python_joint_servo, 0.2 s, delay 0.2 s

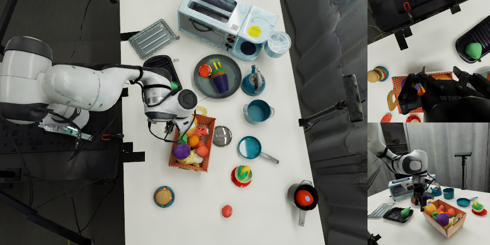R joints -54 15 46 -130 -12 127 20, 470 -62 148, -22 5 -97, 32 95 -3, 88. Camera 518 -342 1285, 1 23 -97, 100 -4 0
arm.servo_j([-0.936, 0.258, 0.804, -2.263, -0.206, 2.219, 0.357])
arm.gripper.move(0.088)

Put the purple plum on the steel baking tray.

arm.servo_j([-1.322, 0.410, 1.024, -2.220, -0.342, 2.335, 0.385])
